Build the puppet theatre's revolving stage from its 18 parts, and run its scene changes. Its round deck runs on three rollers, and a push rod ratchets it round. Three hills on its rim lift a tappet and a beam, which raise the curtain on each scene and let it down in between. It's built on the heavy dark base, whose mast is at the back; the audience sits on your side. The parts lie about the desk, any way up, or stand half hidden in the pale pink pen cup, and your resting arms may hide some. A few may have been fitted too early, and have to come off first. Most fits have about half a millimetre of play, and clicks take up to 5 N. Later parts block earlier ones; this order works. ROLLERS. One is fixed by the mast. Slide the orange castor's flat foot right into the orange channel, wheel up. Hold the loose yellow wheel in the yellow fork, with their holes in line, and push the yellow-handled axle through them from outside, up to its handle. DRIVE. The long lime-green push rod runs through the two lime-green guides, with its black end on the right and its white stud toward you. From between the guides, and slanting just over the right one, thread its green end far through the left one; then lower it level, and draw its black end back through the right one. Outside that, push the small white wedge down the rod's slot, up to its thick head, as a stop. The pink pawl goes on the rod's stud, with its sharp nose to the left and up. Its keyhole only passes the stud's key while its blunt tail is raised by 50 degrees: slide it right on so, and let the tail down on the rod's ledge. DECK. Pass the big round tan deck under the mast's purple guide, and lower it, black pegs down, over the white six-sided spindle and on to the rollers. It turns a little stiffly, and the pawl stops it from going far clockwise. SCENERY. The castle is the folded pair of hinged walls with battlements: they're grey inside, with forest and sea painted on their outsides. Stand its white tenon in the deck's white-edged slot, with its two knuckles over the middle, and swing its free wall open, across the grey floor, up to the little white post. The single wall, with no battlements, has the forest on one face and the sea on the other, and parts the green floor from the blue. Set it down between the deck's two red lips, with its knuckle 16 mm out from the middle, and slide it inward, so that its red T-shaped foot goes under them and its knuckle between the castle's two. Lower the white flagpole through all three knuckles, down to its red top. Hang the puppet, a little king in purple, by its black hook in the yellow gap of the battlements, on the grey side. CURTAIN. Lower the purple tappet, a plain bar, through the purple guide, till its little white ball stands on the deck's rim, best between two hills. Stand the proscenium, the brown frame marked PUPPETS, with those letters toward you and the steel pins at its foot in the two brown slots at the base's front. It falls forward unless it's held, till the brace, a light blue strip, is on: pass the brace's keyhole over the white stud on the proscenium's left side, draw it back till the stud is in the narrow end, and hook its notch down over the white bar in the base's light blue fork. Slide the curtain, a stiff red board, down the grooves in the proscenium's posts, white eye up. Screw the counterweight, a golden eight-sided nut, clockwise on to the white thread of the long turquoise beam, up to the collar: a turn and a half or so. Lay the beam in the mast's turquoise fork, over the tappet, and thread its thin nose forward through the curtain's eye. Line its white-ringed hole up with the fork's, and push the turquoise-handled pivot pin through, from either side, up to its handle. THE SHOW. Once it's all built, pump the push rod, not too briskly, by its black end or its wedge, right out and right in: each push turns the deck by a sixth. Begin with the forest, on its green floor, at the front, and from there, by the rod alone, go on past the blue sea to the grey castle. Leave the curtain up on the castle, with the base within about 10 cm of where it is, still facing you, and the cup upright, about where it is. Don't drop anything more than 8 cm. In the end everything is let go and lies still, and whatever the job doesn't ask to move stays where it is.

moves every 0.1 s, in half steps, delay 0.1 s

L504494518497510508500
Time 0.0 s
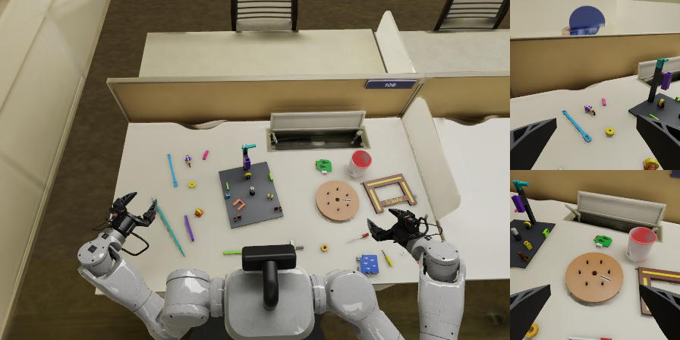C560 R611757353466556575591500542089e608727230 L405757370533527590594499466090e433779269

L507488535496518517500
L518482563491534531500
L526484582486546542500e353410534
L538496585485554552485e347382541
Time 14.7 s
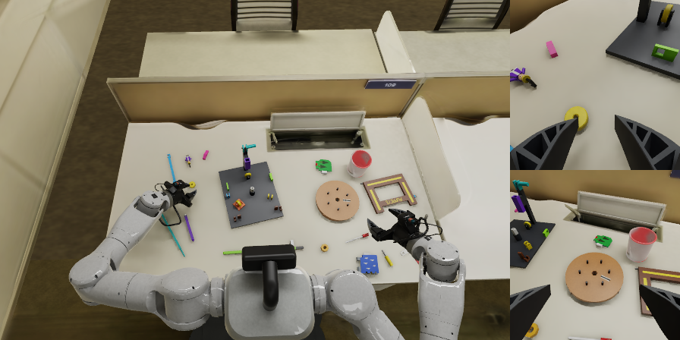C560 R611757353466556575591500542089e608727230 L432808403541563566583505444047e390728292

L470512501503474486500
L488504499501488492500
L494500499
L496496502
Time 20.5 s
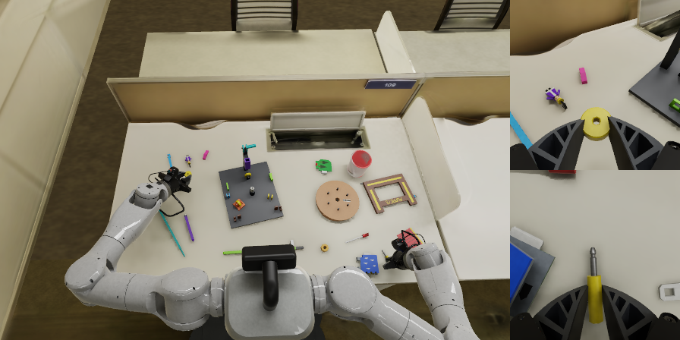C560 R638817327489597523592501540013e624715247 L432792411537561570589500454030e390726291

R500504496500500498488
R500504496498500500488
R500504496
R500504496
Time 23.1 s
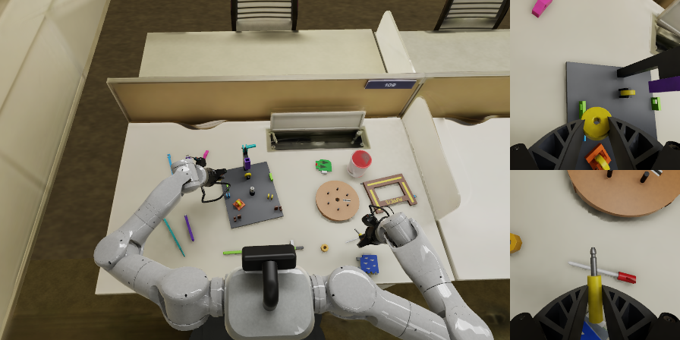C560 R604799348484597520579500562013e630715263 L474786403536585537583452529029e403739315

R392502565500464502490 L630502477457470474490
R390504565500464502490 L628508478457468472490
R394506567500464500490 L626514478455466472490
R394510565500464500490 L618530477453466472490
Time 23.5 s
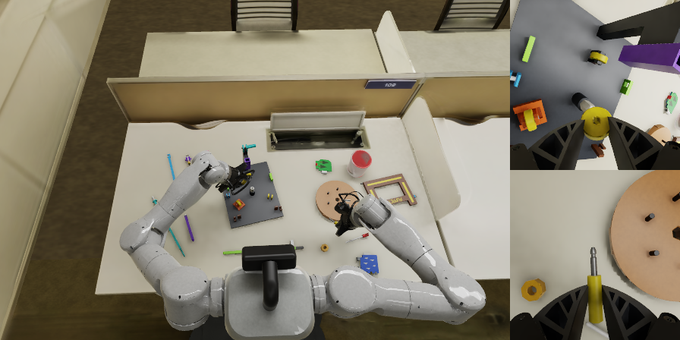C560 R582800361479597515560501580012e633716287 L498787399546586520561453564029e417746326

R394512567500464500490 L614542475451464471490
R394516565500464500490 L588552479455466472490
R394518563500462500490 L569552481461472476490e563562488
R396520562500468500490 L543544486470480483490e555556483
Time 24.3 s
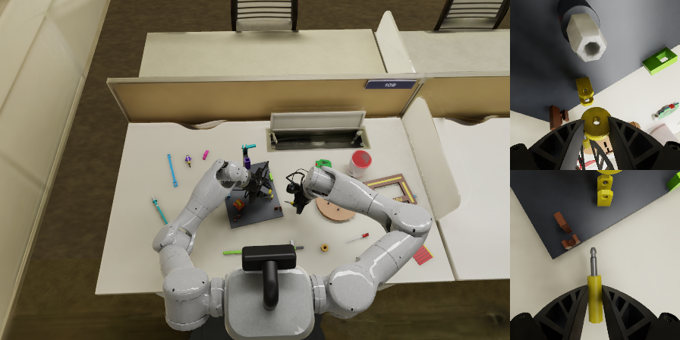C560 R542808386474596507527500596012e615719331 L520800394564577504526474593029e434760327

R458508524e461490538 Le516514494
R481504512e478486522 L507502493
R497500506 L506502495
hold
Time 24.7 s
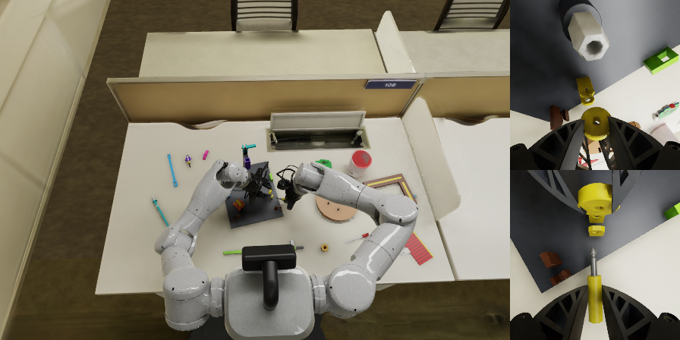C560 R538809388474596507527500596012e609719337 L521800394564577504526474593029e436762326

hold
hold
hold
hold
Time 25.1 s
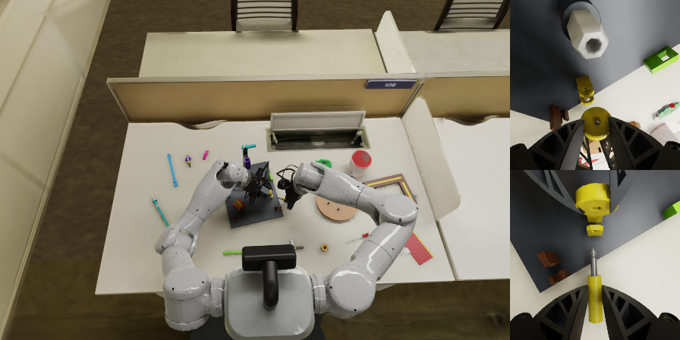C560 R537809389474596507527500596012e609719337 L521800394564577504526473593029e436762326

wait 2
L500510498
L502520498498502498490
L502522498
L502516500
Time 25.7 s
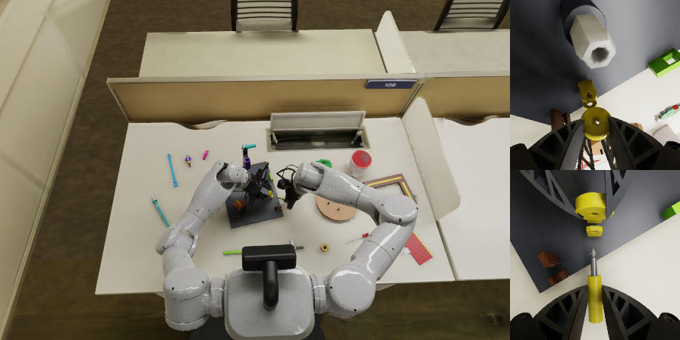C560 R537809389474596507527500596012e609719337 L521803394564577503527474593029e437763326

L502512500
L502512500e511512493
L500522498e513514489
L500528498
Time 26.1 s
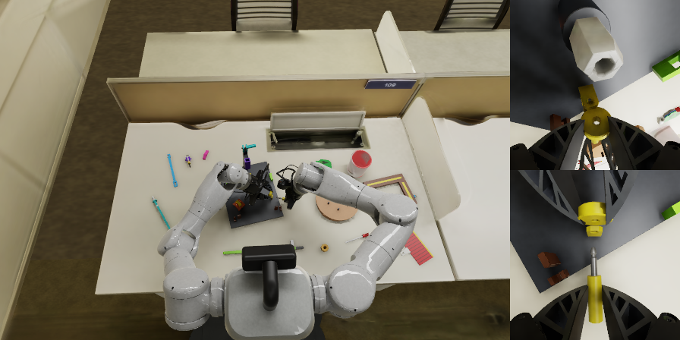C560 R537809389474596507527500596012e609719337 L521805394564577503527474593029e438764325

L500524500
L500516500
L498508500
hold
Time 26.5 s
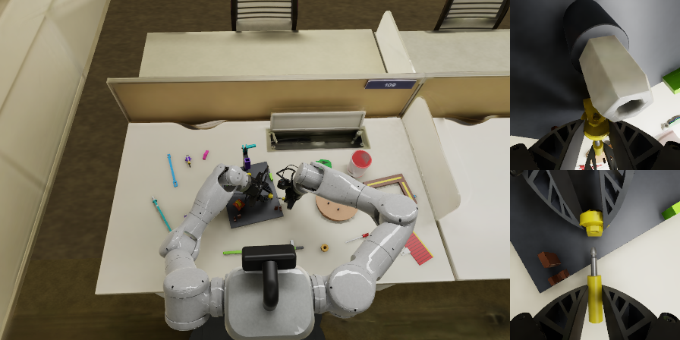C560 R537809389474596507527500596012e609719338 L521809394564576503527474593029e439765324

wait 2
R490504501500500496504 L500502500500498502504
R480508504499500494500 L498502500502498504500
R478506506 L498500500503498506500
R484504506 L498500500503498506500
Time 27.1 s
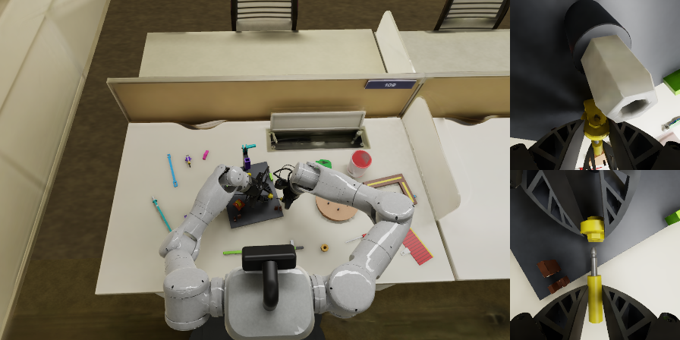C560 R534810389477597506526500596013e606719340 L521809394563578504526474593030e439765324

R488502505e483482514
R490502503e483478514
R486498503
R478498504
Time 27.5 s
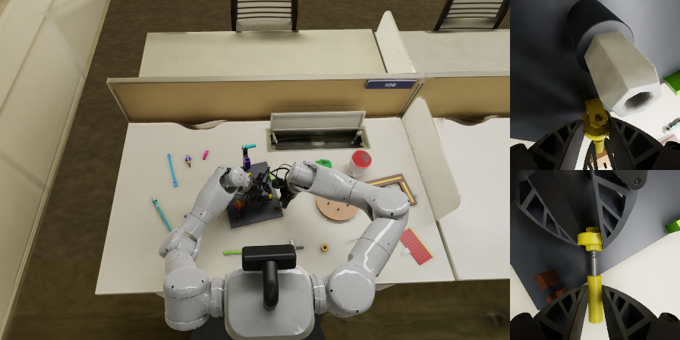C560 R532810390477597507527500596013e603717342 L521809393562578504526474593030e438765324

R474498504
R471500507e474486519
R476500506e475480516
R484498504
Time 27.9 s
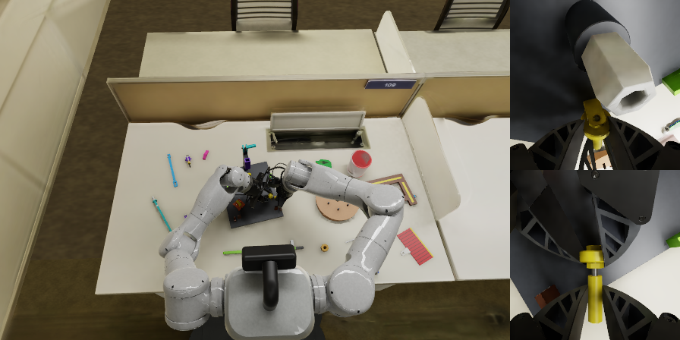C560 R528810391477597506527500596013e600715344 L521809394562579505526473593030e438765324

R490498501
R494498501
R494498501
R494498501
R496498500
R496498500
R496498500
R496498500
R496498500
R496498500
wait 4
R498498500500500500516 L498500500500500500516
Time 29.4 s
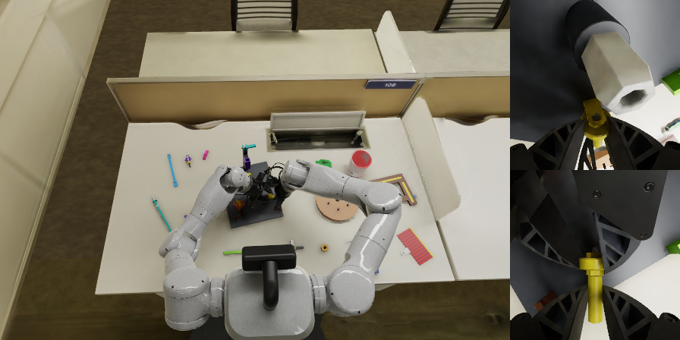C560 R527810391477597507527500596013e599714345 L521809394562579505526473593030e438765324

R498498500500500500516 L498500500500500500516
R506504499498502496510 L502500500500500500511
R510506499 L504500500
R510506499 L504498500
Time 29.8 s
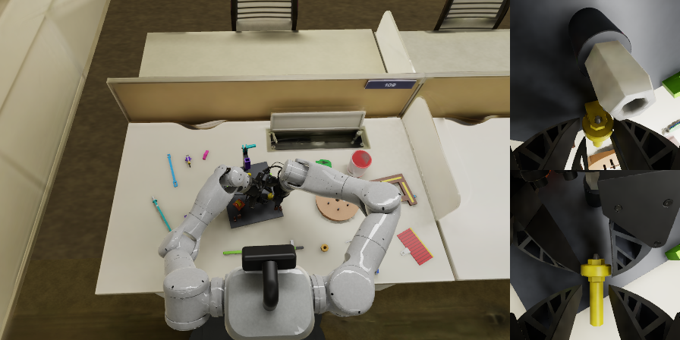C560 R526809392477597506527500596027e598714345 L520809394561579505526474593044e438765324

R508504499
R506502499
hold
hold
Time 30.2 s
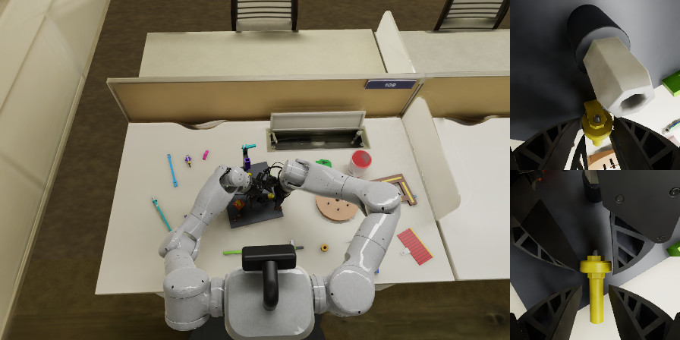C560 R527810391477597506527500596027e598713345 L520809394561579505526474593044e438765324

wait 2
R504480498e500466500 L490486499
R508462497e504450496 L478470498
R510448495502480502500 L465452495510510501500
R510448481499464506500 L463442490520520502500
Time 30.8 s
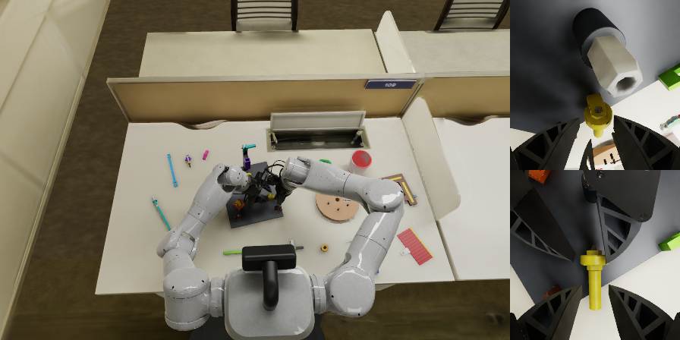C560 R528804390477597504522501598027e599707345 L517803392561579504530472591044e435764323

R517458468495446507500 L467438475536538503500
R518470454493428509500 L474438464549552503500
R523484444493424509500 L477446452551554505500
R524490437493424509500 L477454444551554505500
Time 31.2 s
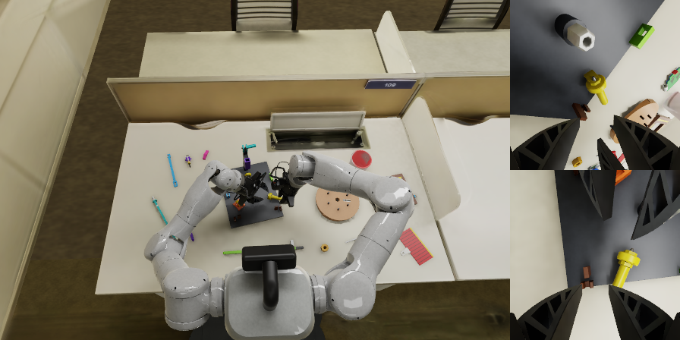C560 R532797381472595487473506596027e600700342 L513790385562578508558447562044e425760320

R523498427491424509500 L480464438551556503494e432472466
R521504426491424509500 L482470433551556503494e432466464
R521512424493424509500 L483482429549556507491
R519518424493422509500 L489490427549554505494
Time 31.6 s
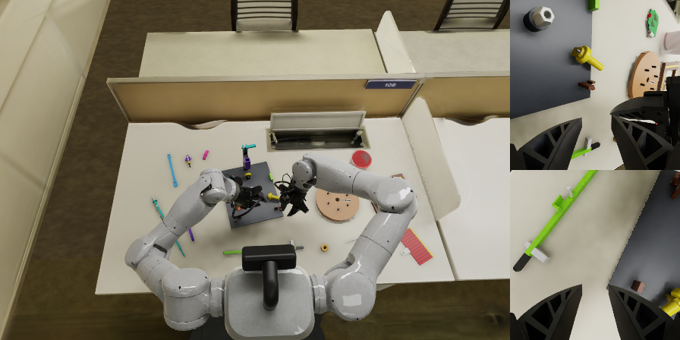C560 R537797366479592467425507566027e600699342 L510783372565576511575434509037e413756313

R517526424489422509500 L497500424549556503493
R515532430489422509500 L497508424549556505495
R513534445491432507500 L505518425549554505493
R508532457493442507500 L511528425549554503495e469486453
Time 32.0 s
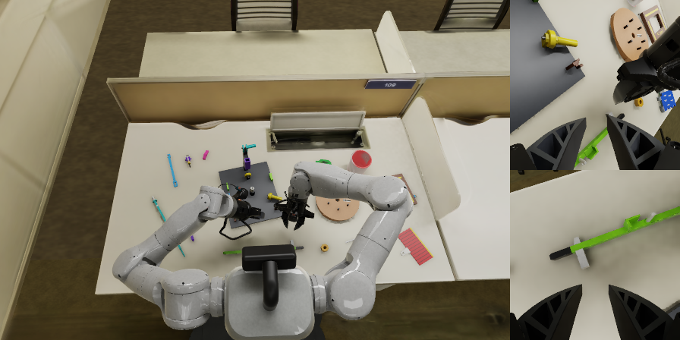C560 R540803353496589454401504516027e598701344 L510783358567573512569445453029e407755304

R503524472495456507500 L523542425544556502500e459464470
R496516480496470504500 L519556426551562507500e462456484
R495506490498486502500 L531570427557568509500e474462501
R493502495 L539584426561574508500e485470515
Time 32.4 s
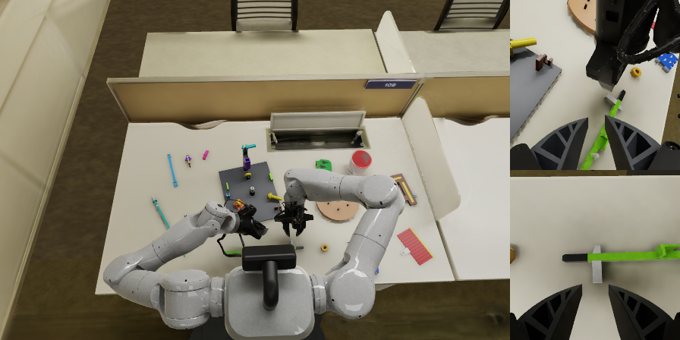C560 R542807349505588452400502493027e595704347 L516790348570570512549465420027e403752300

R496500496 L546594431559574508500e501484526
R496500496 L546598439555568509500
R496500498 L536582456541552508500
R496498498 L525554471523532506500
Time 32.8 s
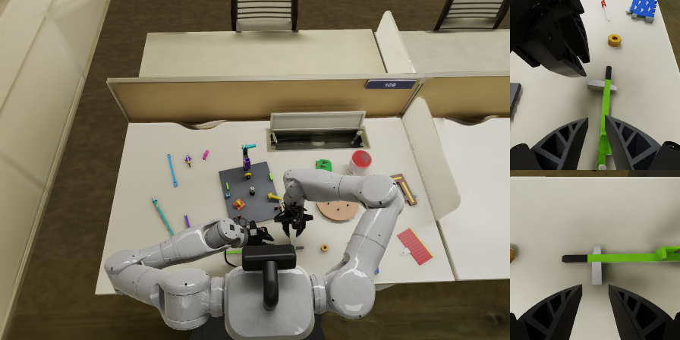C560 R541807349505588452400502493027e594704347 L524806338571570508513498401027e403751303

R496500498 L511522493510512501500
L504506500
hold
hold
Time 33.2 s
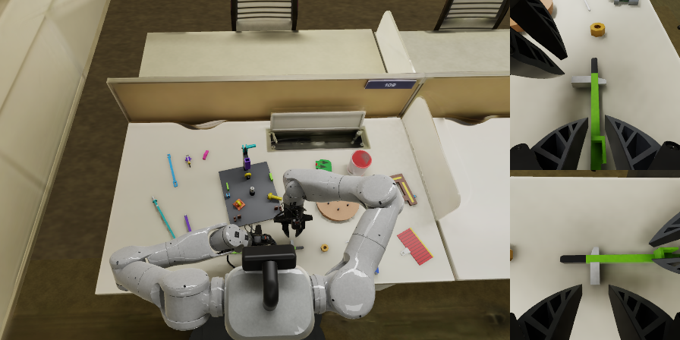C560 R541807349505588452400501493027e594705347 L525809337571570507508502400027e405752306

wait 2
R501514492498500502495 L512510501498500502495
R500528484498500504495 L524520504496500504495
R504534480 L530520503498500502495
R504534478 L530520503
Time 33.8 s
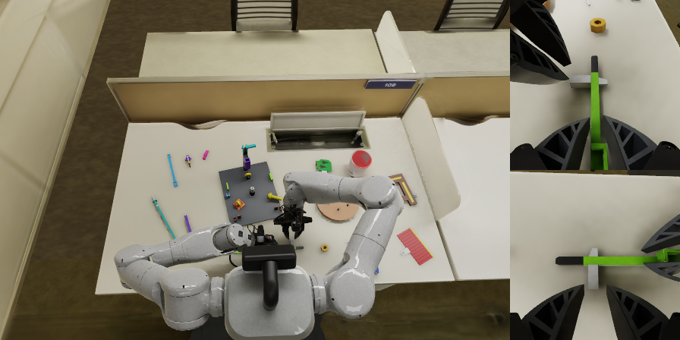C560 R541811347503588452400499492023e595707347 L529812338570571506508501400022e408754308

R504528482 L522520500
R503520486 L516518498
R503510494 L508510499
R504504498 L504502500
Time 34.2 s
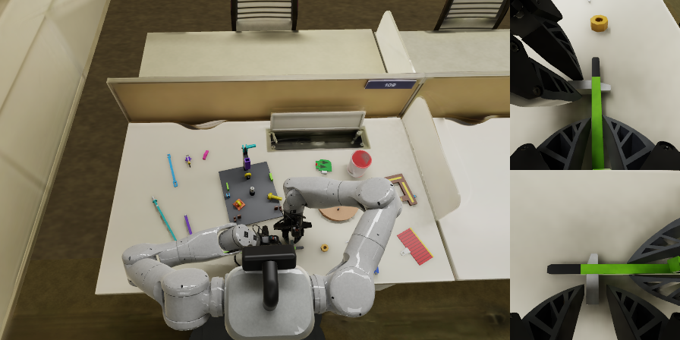C560 R541815344503587451400499492023e595710347 L532815338570571506508501400021e411757309

R502502500498500500476 L502500500500500500479
R502502500498500500476 L500500500500500500479
R502502500500502500489 L500502500500500502490
R502502500500500500489 L500502500500500502491
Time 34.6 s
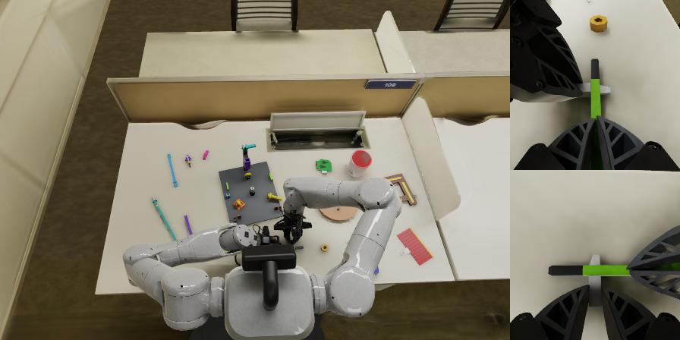C560 R541815344502587451400499492011e595710347 L533815338570572506507501400010e412757310

R502502500500500500489 L500500500500500500490
hold
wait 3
R503500506
R501500510
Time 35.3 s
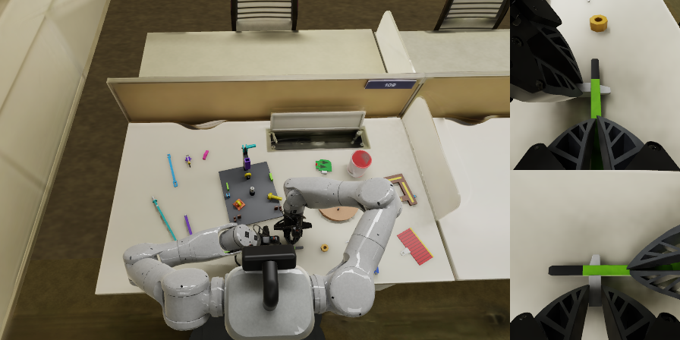C560 R541815344502587451400498492011e595710347 L533815338570572506507501400010e412757310

R500500522
R499500530
R499500536
R499500536
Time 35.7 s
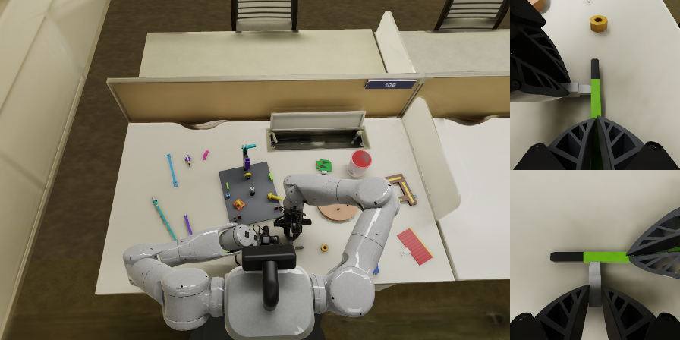C560 R541815349502587451400498493011e593710348 L533815338570571506507501400010e412757310

R498500522
R499500508
hold
hold
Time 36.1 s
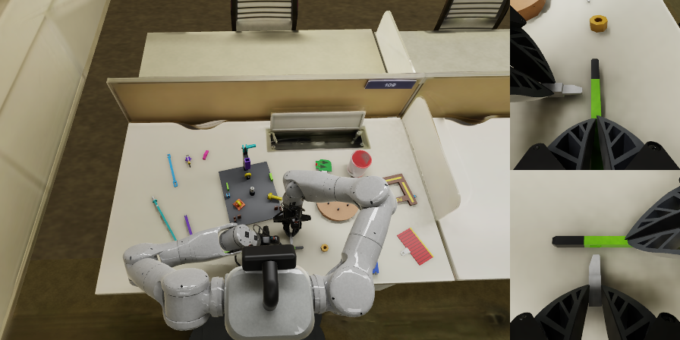C560 R541816352502587451400499493011e593710348 L533815338570572506507501400010e412757310

hold
R504496504500512500490
R511492507500524500490
R519488514500540500490
R522486518500552500490
R526494520500558500490
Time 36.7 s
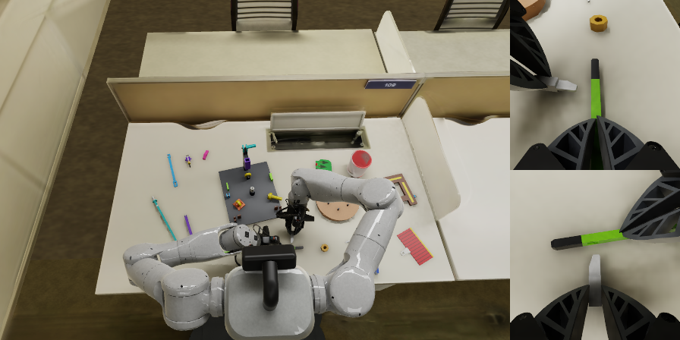C560 R543814355489587452402499520011e599709345 L533815338570572506507501400010e412757310

R526500518500560500490
R523500514500552500490 L500486500
R519500512500542500490 L500472500
R511506507500526500490 L503462506508502499490
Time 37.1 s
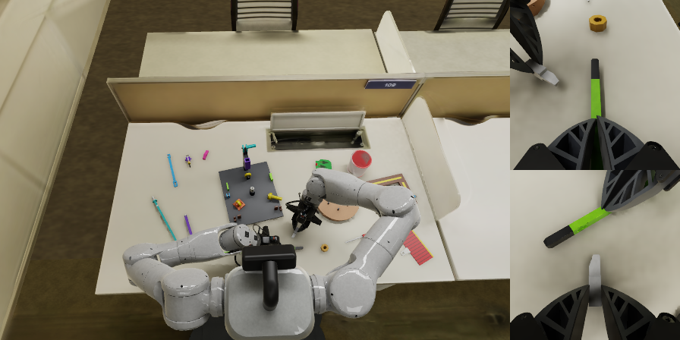C560 R548814358473587459416499555011e607709339 L532813338569572505508500400010e411757310

R506512503500510500490e513514489 L501462510514502501490
R502510500500504502515e508512495 L499470514520504500490
R502504502502502502515 L500476516524504500490
R500500502502500500512 L497482514526504501490
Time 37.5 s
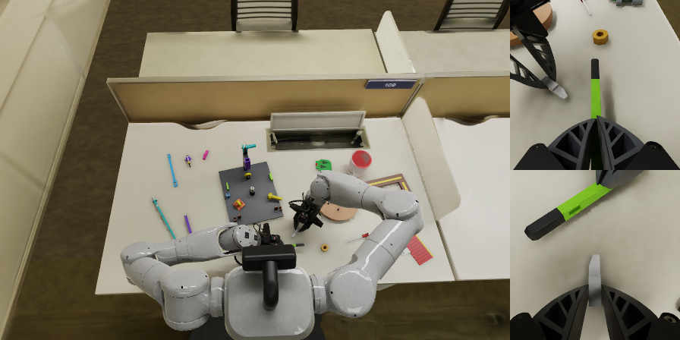C560 R549816358470587461419499559024e610710337 L532807340569571513505513401010e410755311

L499482512526506501490e493484509
R505482508 L499482512526506501490e493484509
R511466515 L499482514526506501490
R512446519494526501500 L501482514526506501490
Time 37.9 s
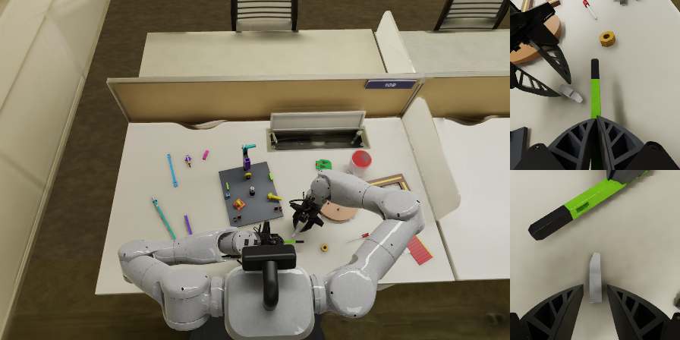C560 R550813359471587461419499558025e611709335 L532804343569568524501532405010e409752311

R510436519488550499500 L500484516526504501490
R511430515484564498500 L502484516526504499490
R509428511482570498500 L502484516524506500490
R501434510482570500500 L502484520524506502490
